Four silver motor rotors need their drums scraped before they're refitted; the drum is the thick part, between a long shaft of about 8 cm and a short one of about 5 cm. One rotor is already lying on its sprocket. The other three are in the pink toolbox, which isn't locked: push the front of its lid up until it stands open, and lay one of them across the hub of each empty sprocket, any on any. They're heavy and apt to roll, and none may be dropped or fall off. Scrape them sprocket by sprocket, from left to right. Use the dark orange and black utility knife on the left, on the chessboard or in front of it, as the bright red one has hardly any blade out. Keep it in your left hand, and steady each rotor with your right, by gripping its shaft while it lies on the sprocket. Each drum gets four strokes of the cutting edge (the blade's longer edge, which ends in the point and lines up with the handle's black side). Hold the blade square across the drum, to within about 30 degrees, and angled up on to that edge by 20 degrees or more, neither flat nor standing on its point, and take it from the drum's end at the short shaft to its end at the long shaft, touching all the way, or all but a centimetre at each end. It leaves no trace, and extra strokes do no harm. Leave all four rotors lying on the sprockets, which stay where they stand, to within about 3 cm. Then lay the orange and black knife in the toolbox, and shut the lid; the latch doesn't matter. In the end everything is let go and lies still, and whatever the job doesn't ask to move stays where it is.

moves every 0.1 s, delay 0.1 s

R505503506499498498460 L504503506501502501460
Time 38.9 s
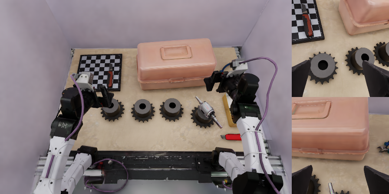C562 R573682374475533591597514521089 L450683357533537587594476475090

R510506511498496497460 L507507512502505501460
R521513524497490494460 L516515528504510503460
R532513534497485491460 L523518542507515505460
R541512543501477489460 L533520556511522506460
R544513547504469488470 L538519564515526507468
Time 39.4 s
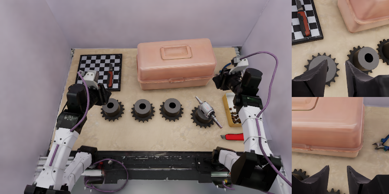C562 R581691381472542586596512525020 L453692363537542583593478470021

R538517546508464490491 L542515567518529506489
R530520544510461493500 L544511568521530506500
R516520537512463496500 L542502564523529505500
R508518532512466498500 L541494563524528504500
R493511526511473500500 L542479558524523502500
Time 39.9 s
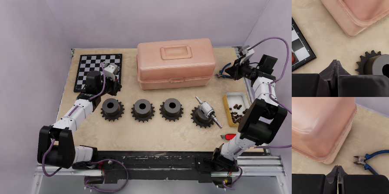C562 R599702399450545574584505553000 L463712383554547570583484447000

R482504522509478501500 L544473552523519500500
R470496516507485502500 L544470540519513499500
R462491514506490502500 L542471532515509498500
R462489512505493503500 L532473525511505498500
R470489510504496503500 L523475521510502499500
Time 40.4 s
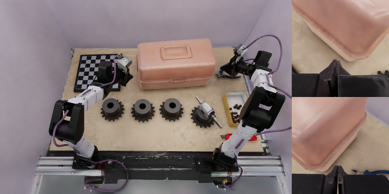C562 R594709408435540564570499572000 L479714399567539563570494429000

R466489498500493507500 L525474511509505496500
R456487489498488512500 L533472502508509494500
R448484481497484515500 L539466496509513491500
R438480474496480519500 L544461490509517489500
R432469473498476520500 L545447492513519487500
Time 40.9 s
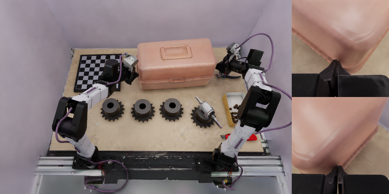C562 R587709410431538562567500574000 L486712400570537561567496426000

R426458471500472521500 L550432491517521485500
R426447474502472520500 L550418495520521485500
R425435476504471520500 L550404498523521484500
R425428479504471520500 L549398500523521484500
R424424481505471519500 L549394502524521483500
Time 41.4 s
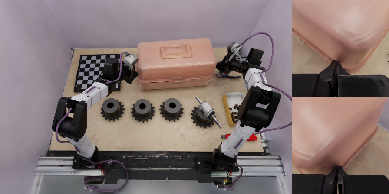C562 R587707410431538562567500574000 L486711400570538560567495426000

R423423482504471519500 L550395502524521483500
R422426482503471519500 L550399500523522484500
R422434481501471519500 L551406498521522485500
R421443479498471520500 L551412496519523486500
R445474484494481515500 L535443499512516490500
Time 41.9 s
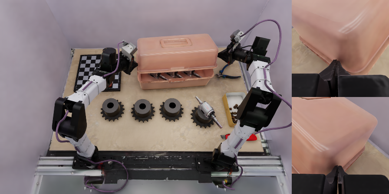C562 R587690416431534564566492575000 L485697407569534563568498427000

R469498491490491511500 L518471503506509495500
R493507495491498506500 L500483506505503498500
R517513501492504502500 L482491511503498500500
R527512502492504502500 L470491510503498500500
R537511502494503502500 L462491507
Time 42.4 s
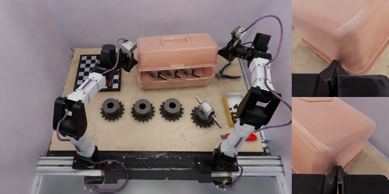C562 R587689417431535564566494575000 L484696409569534564569497427000

R531505500496502501500 L470491504
R519500497 L486491498503503500500
R503496494 L500490493503505500500
R496494496500497502500 L503490493503505500500
R496493497500497502500 L503490494503504500500
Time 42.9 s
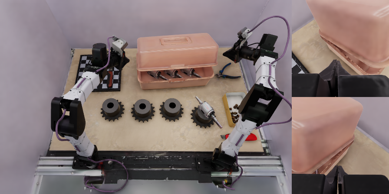C562 R597693418434538565569498572000 L474696412566535567572498430000

R495492498501497502500 L503489494503504500500
R496493499501498502500 L503489495502503500500
R496498499 L501490496
R498500499 L501492498
L500495500
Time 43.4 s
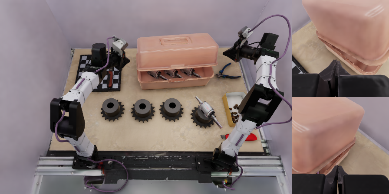C562 R596691418433537564568498573000 L475694410568534565569499428000

L500498501
L500499502
L500498502
L500498502
L500498502
L500498502
L500498502
L499498502
L499498502
L500498502
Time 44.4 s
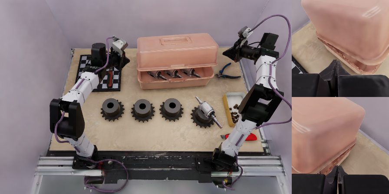C562 R595691418432537564568498573000 L475694410569534564569499427000

R502500491500502501500 L500498502
R503499483500504503500
R500495464501511504500
R499478450506517502500
R486466445513523498500
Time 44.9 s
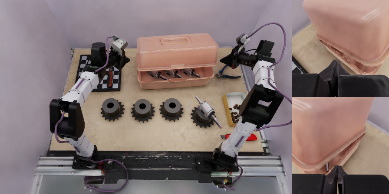C562 R593700410432538563571511570000 L475693410569533565569499427000

R476460452519527493500
R461475467520527494500
R451493480518526497500
R453508494516523500500
R463515500514523502500
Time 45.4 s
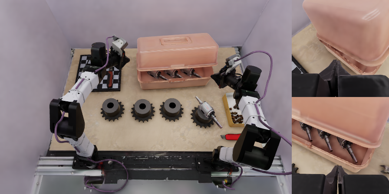C562 R574700386448533579584503554000 L475693410569533565569499427000

R477510510515522502500
R485502516516521501500
R496489533516517500500
R503486545514515500500
R509481553512512500500
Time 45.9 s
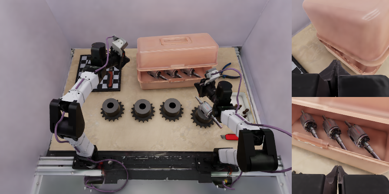C562 R558713385458530586590503543000 L475693410569533565569499427000

R508468557512509500500
R507445552514507500500
R505432544513505500500
R505430534510505500500
R505436528505505499500
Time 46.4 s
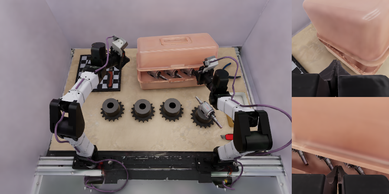C562 R559705402463523590592501538000 L475693410568533565569499428000

R505439530503505499500
R505426538508505499500
R504422547511505499500
R504428550511505499500
R504436552510505499500
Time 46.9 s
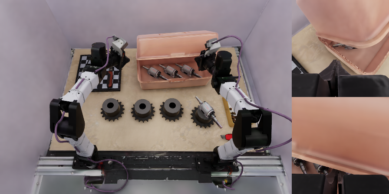C562 R558689412463527589592503538000 L475693410568533565569499428000

R504443552508505499500
R504450554508505499500
R504455555507505498500
R504462554506505498500
R504467553506505498500
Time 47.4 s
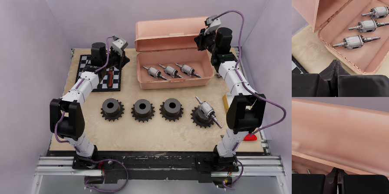C562 R557675432462524590592502538000 L475693410568534565569499428000

R505474542506505498500
R505479532505505498500
R507485505505505498500
R509487484505505498500
R516495459501509497500
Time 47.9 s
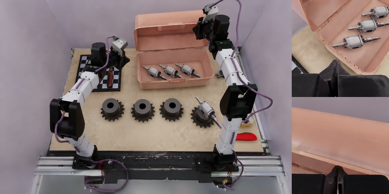C562 R556674444463525589592502538000 L475693410568534565569499428000

R522491441499512496500
R529477439499517495500
R533473443497520494500
R533482454495521494500
R531501460490520494500
